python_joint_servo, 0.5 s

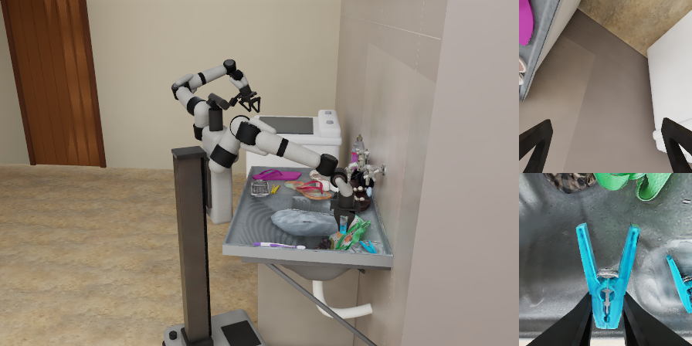R joints -58 103 -63 -85 14 2 -71, 296 -605 60, -2 1 -100, 84 -55 -2, 23. L joints -101 95 -64 -99 -17 -82 -55, 340 339 288, 38 -8 -92, -11 99 -13, 89. Torso joints 678. Base. Camera -533 -1819 792, 36 87 -34, 92 -39 0
right.servo_j([-1.017, 1.802, -1.106, -1.479, 0.241, 0.036, -1.244])
right.gripper.move(0.023)
left.servo_j([-1.755, 1.665, -1.109, -1.732, -0.304, -1.435, -0.959])
left.gripper.move(0.089)
torso.move(0.678)
base.move(0.000, 0.000, 0.000)

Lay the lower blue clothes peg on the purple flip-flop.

right.servo_j([-1.075, 1.918, -1.127, -1.748, 0.178, -0.040, -1.243])
right.gripper.move(0.012)
